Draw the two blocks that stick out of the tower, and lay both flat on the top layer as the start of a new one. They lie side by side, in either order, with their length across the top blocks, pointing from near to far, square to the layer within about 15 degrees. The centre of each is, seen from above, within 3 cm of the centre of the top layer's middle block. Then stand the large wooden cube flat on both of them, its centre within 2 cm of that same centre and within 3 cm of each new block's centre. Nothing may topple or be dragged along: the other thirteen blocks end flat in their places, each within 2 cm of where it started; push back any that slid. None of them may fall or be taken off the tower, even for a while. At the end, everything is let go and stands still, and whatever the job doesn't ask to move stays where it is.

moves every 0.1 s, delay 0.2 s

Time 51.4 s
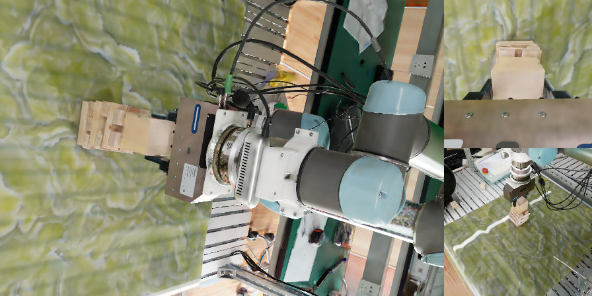C643 R620634200500600500474500403058

R501500500500500501511
hold
hold
hold
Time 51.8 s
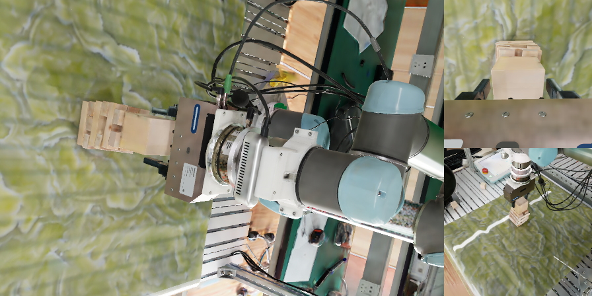C643 R620635200500600500474500403071

hold
R500494500500500500514
R500488500500500500514
R499489500500500500507
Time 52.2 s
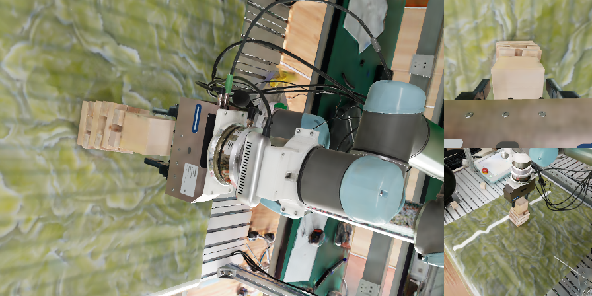C643 R620634200500600500474500403074

R499488500
R500487500
R500487500
R500487500
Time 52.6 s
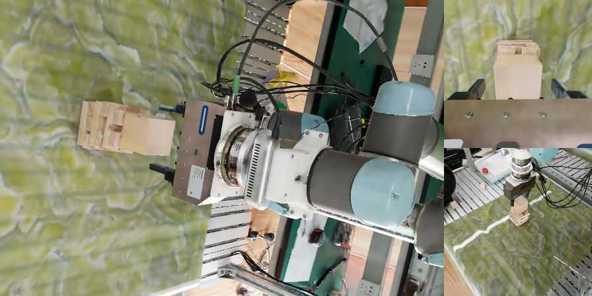C643 R620631200500600500474500403084

R499486500
R499487500
R499487500
R500486500
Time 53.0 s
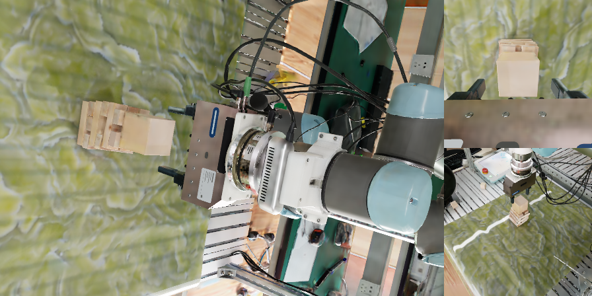C643 R620627200500600500474500403084

R500487500
R500487500
R499486500
R499488500
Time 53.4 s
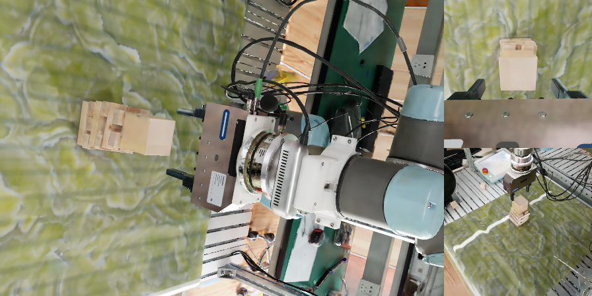C643 R620622200500600500474500403084

R500494500
hold
hold
hold
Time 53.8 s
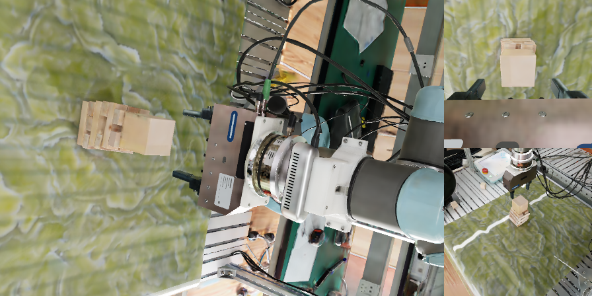C643 R620619200500600500474500403084

hold
hold
hold
hold
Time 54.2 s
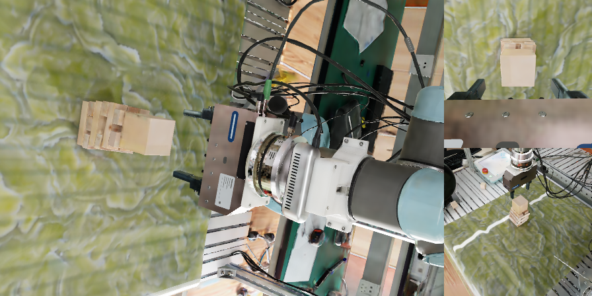C643 R620618200500600500474500403084

hold
hold
hold
hold
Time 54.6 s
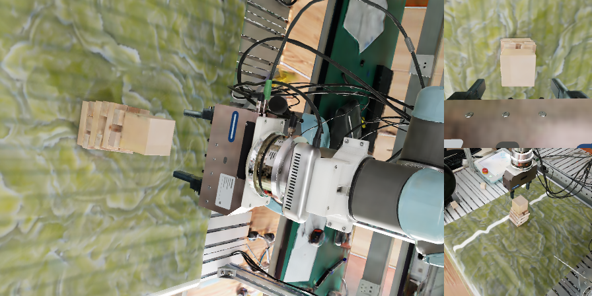C643 R620618200500600500474500403084

hold
hold
hold
hold
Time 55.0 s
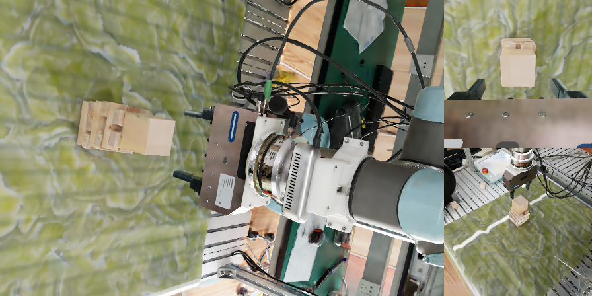C643 R620618200500600500474500403084

done
